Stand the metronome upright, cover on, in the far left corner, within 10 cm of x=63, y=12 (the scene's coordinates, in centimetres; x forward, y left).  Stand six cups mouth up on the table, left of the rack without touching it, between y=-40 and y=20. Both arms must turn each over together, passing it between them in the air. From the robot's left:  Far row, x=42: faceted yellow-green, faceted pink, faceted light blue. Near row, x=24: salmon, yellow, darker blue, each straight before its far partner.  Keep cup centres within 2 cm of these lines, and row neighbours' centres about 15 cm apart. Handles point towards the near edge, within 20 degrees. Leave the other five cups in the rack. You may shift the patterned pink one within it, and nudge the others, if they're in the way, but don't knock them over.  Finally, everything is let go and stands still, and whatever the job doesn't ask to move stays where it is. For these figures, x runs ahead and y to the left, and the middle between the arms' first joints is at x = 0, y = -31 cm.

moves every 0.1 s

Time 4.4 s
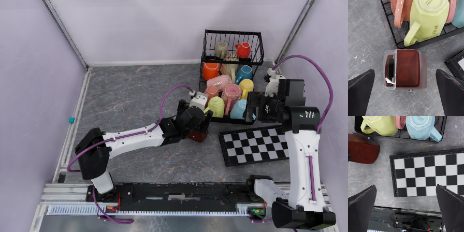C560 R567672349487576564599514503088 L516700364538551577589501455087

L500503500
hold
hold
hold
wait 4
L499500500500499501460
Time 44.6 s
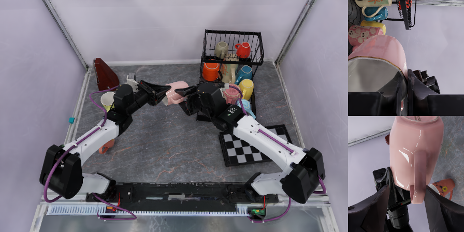C560 R497669368452545575517589458052 L486670380567513573511401508007

R549509473503481475509 L462532487499517531494
R558526487503478466516 L469546496497521540494
R560552495499476457510 L478539499498525540494
R556569494495474452516 L483527499501528538494
R554573491492472452510 L481521500502529536494
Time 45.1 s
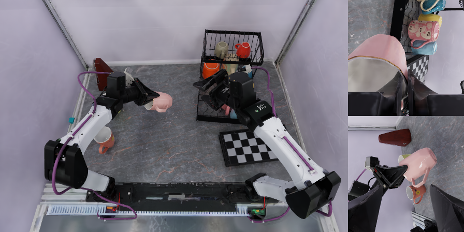C560 R516661370452542577543588479070 L474686383564548560554417509007

R554570489492471453516 L478522501501529536494
R555566489491471455510 L476525502500529537494
R556563488491471456508 L473528503499528538494
R557561487491471457500 L470529504498526539494
R557559486491471458500 L469529505498526540494
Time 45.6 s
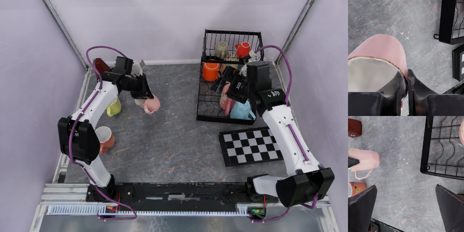C560 R540672376462559571585552503087 L465699389547579539588455484007

R557558486491471459500 L469528507498526541494
R558556486491472459500 L473527508498525539494
R558554487491472460500 L475527510499524538494
R557553489490473461500 L481529505499517527494
R557551492491475462500 L486531501498511518494
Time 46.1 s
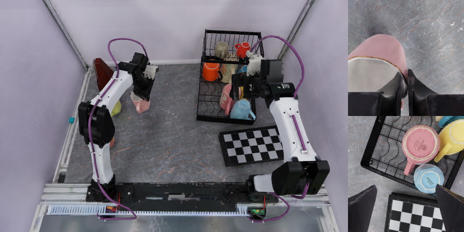C560 R561680380474569568595507529087 L458712395519594527590494457007

R541557494488481471500 L490519497499505509494
R525562495485486480500 L493510496500501504494
R510558490484491489500 L496503497
R505553485482495495500 L498499499
R502544479483498498500 L499497500
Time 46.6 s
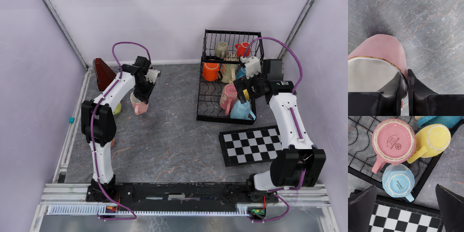C560 R569687385481572566590486541087 L456717394514596525588499453007

R501537478484499499500 L499497499
R501537477483500500500 L499497498
R501538476483500500500 L499495498
R501536476483500500500 L500493499
R500530477485500500500 L500491501
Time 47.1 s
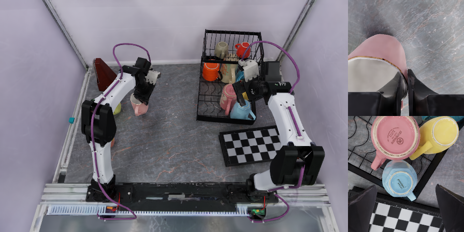C560 R569693383481577561590488543087 L456718394514596524589499454007

R500518482489501500500 L500491501
R500508487493501500500 L500492500
R500503491496500500500 L500494500
R500501495 L500498500
R500499498
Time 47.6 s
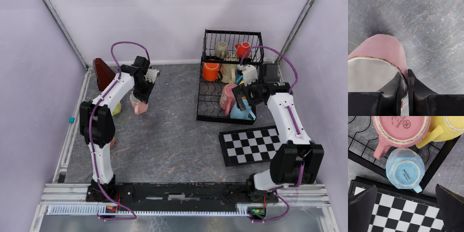C560 R569697379481582555590492543087 L456715394515595527589499455007

L500502500
R500498502 L500503500
R500497502 L500502500
R500497502 L500502500
R500497502 L500502500
R500497502 L500502500
R500497502 L500502500
R500497502 L500502500
R499497502 L500502500
R500510505498500500500 L500507502
R501523507494500500500 L501512504500499500494
R502537509490499500500 L501517503
R503546509487499500500 L501522502499499501494
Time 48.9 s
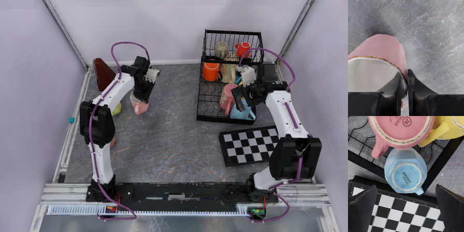C560 R570701380481584551590494544087 L456716395515595528589499455007

R502544506487499500500 L501520500
R501539504489500501500 L501515501
R500524503493500500500 L501512502
R499512502497500500500 L502512501
R499504501499500500460 L501512500498499500531
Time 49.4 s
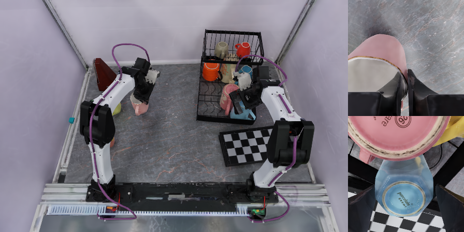C560 R570714381481590538589500545082 L456718395514595528590500456008

R499501501500500500460 L501512500498499500531
R500501501500500500460 L501511499498500500527
R501502501500500499460 L501512497497500500500
R501502501500500499460 L501511495496500500500
R501502501500500499460 L501507495497500500500
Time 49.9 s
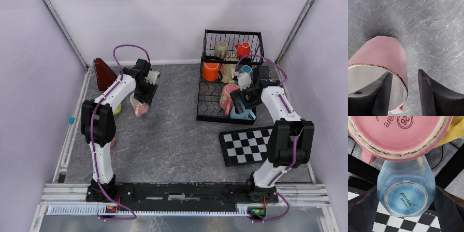C560 R570714381480590538589501545076 L456721395513595528590500456036

R501502501 L501503497
R499489499503500499490 L501482495498500499500
R497476497507500500490 L502464493497500499500
R497459487509501500490 L508445491499498489505
R499442477511503500490 L515433491502496479505
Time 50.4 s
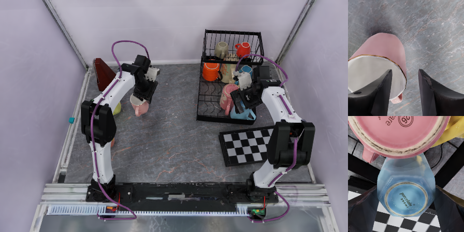C560 R570711380480589541589499545076 L457714395516595527590497457039

R500434458502508501490 L519439479503494466512
R500435442490513503490 L520438472505491457508
R477443451486515518490 L517438469507489451514
R454451462488515532490 L520438472508488448509
R436457478495514543490 L523439476508490446515
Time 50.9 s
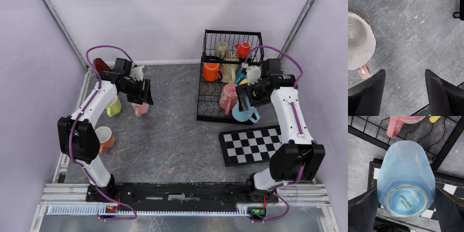C560 R567692369477589540594510532076 L461700382550580533586458471057

R424455489502512549490 L524440476506491446509
R419450495505511551490 L522437475505493446506
R415449497505509553490 L519432474504495446500
R416449496502507553490 L515430473504497448500
R419447497499505554490 L512429472503498450500
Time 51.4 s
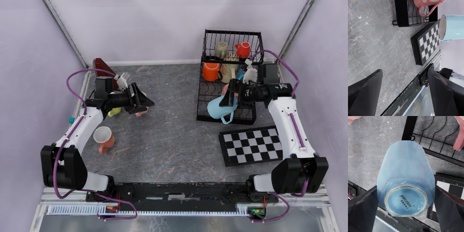C560 R546684367448571547584551517076 L465689372578546542557419484064

R422443495496503553490 L509432472503500454500
R424438493494501553490 L506435472503501458500
R428434489492498551490 L504440474503501462500
R432432486491496550490 L502445475502501466500
R438432484490494548490 L510454483501502474500
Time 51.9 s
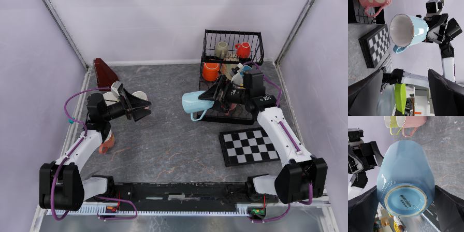C560 R519675366421541545545589499076 L468676362588507546510401494064

R442433482491493547490 L519461491501504482500
R451442480493492540490 L516468496503503489500
R459450480495492533490 L511478499504502494500
R474456484499493523490 L501483504504498497500
R486462489502494516490 L498486505505497498500
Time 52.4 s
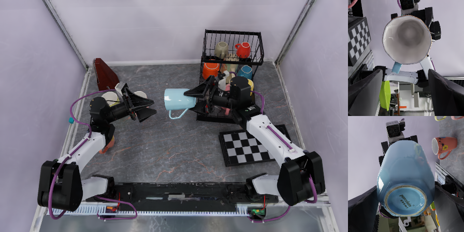C560 R503666363410517539513598486076 L473670359591498542498400497064

R493470492504495511490 L498487504506498499500
R496476492505496508490 L498488504506498499500
R496479492505496507490 L498489503506499499500
R497481491505496506490 L498490503505499499500
R497483491505496505490 L499492502503499500500
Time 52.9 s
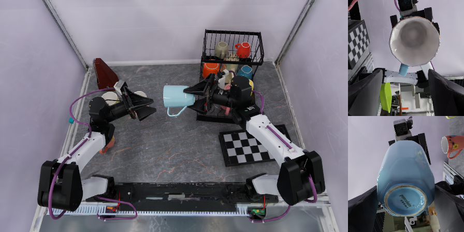C560 R503663363409513539508599486076 L473668360590495542497400494064

R497487492505496504490 L499495502
R498490494504498502490 L499499501
R500493496503499501490 L499502500
R501496499 L499503500
R501498500 L499503500
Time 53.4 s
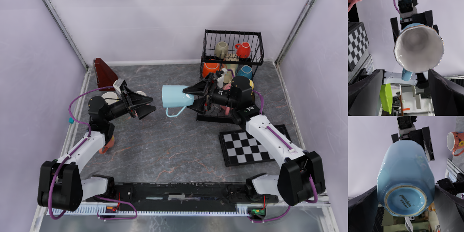C560 R502660361407508536505599489076 L473667360590494543497400492064

R501499501 L499503500
L499502499
hold
hold
hold
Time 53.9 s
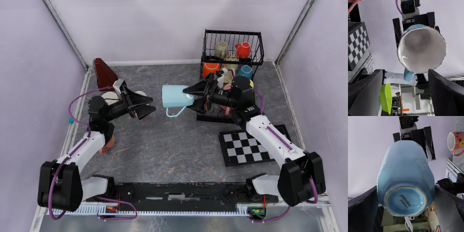C560 R502659361407508536504599490076 L473667360590495543498400493064

hold
hold
hold
hold
L511501505500499499500
L521501509501498499500
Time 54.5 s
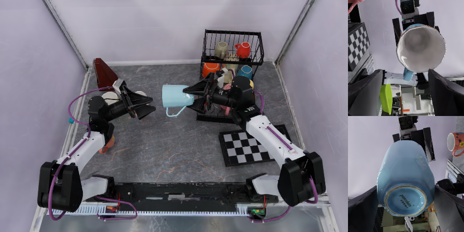C560 R502659361407508536504599490076 L473667361590495544498400493064

L531501512
L537500513
L534497513503499500500
L531495512504498499500
L529496510504499499500
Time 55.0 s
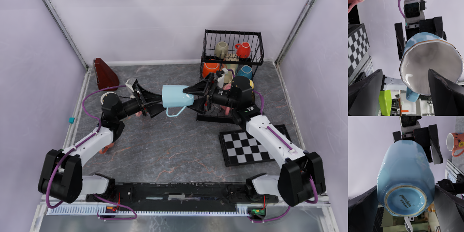C560 R502660361407508536505599490076 L485669363590497543499400495064

L529498507503500499500
L521498506503500499460
L513495504503499499460
L506494504504499498460
L505493503504499498473
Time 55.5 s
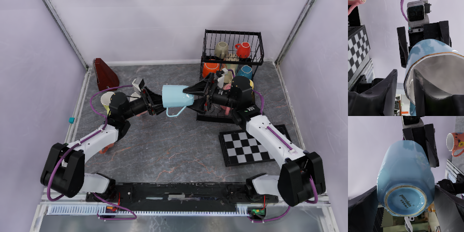C560 R502660361407508536505599490076 L490670365590498544500400496022

L505493501504500498478
R500498500 L506495500503501499491
R500498500 L505495500504501499493
R500498500 L505495500504501499493
R499498500 L504495499504501499493
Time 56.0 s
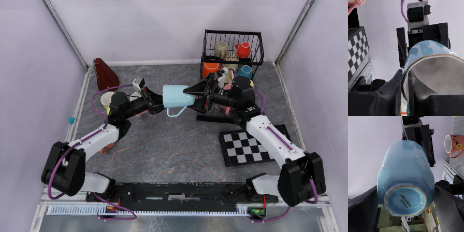C560 R502660361407509537506600492076 L491670365590497544499400496008

R499498498497499501514 L503495498503501499493
R499499496497498501513 L502495498503501499493
R516503496497499499512 L487503500502500503493
R533509496500499496500 L469512503499500505494
R544527501504506484489 L465532516496494517494
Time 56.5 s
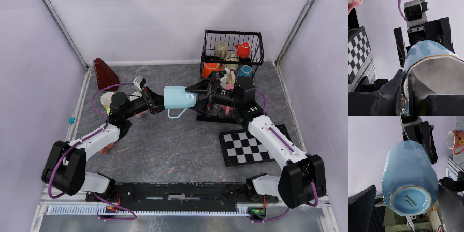C560 R506658361408508537505599489087 L490670366590496543501401489007

R551543507507513473489 L466552528492489528494
R544561509509517462480 L477564532489486537494
R541575512507519455488 L485563534489486541494
R542583515505521451480 L484561533488485544494
R547586515503522448488 L481561528485485545494
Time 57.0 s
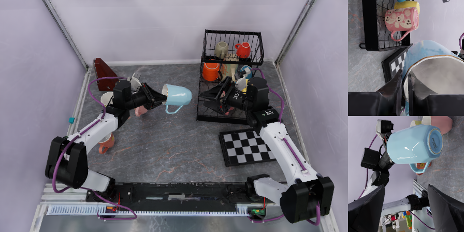C560 R519666364422527556532595499064 L484686379578529556538408495007

R550582512502520446485 L476556521483485546494
R553579509501519445493 L472548516482485546494
R553575505498516443495 L468540512482486546494
R556572504497515443500 L466534509481486546494
R558568502494515442500 L463530505481485546494
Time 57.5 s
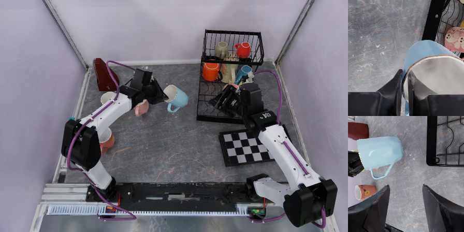C560 R534684369463554576576564491049 L481702391537573557583447514007

R560565503493514441500 L461527502480485546494
R559566503491514441500 L463525502482485544494
R558563503490513442500 L465523503483485542494
R550562506489509452500 L469528500486487532494
R543563509488506462500 L472533495489489522494
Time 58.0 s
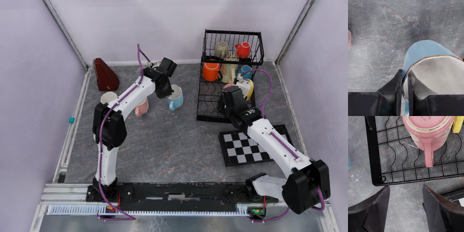C560 R546699374505563577595521476049 L480712399496587549596490526007

R534552504489502473500 L472524487491491514494
R527541497490500480500 L474511487493491508494
R522528492491499484500 L478503488495492505494
R521524491491499486500 L480501488495492504494
R520525489490499486500 L480502487495493504494
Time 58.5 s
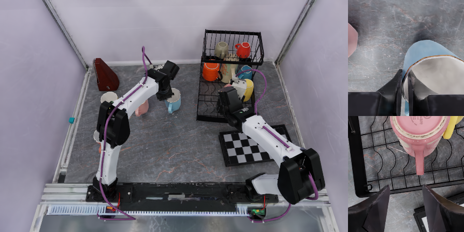C560 R548704377512563576596512475049 L478716398489588547596497527007

R520526488490499486500 L480502487495493504494
R518525488490499488500 L481501488495494503494
R513522489491499490500 L485501489495495503494
R508513492494499494500 L488498492497497502494
R503505495497499497500 L491496496
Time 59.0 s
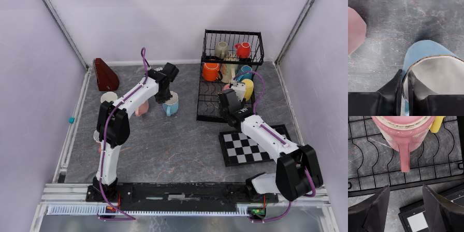C560 R553710375519567571597500475049 L475718395484589542595502532007

R501501497 L494495500
L497493501
L500492501
R498498500 L502492501
R498498500 L502494501
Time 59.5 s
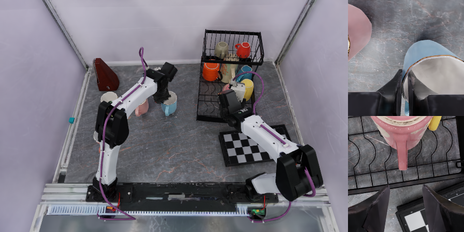C560 R553710374519568571597498475049 L473716395483589542594502533007

R498498500 L502497501
R498498500 L502501501
R498498500 L502502501
R499498500 L502502501
R499498501 L502502501
R499499501 L502502501
R499499500 L502502501
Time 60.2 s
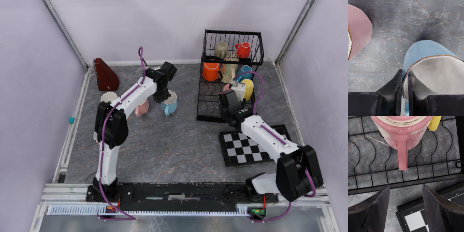C560 R553710374519568571597498475049 L473716395484589542594501533007

L502502501
L502502501
L502502501
L502502501
L502502501
R499507511501499501500 L502505502
R500513521502499502500 L502508504
R502520528 L502511505500499499494
R504525531 L502514505
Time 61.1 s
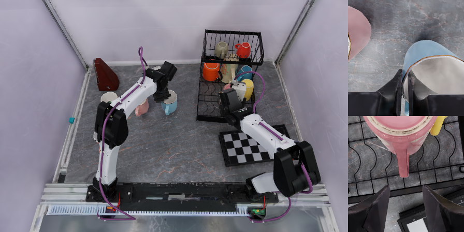C560 R554714378519568571596501473049 L474715396484589544594500533007

R503523528 L502517504
R502519527501497500500 L501521502
R502517525501497500500 L500521500497499501494
R503518524 L499520499497499502494
R502511519 L499517499497499501494
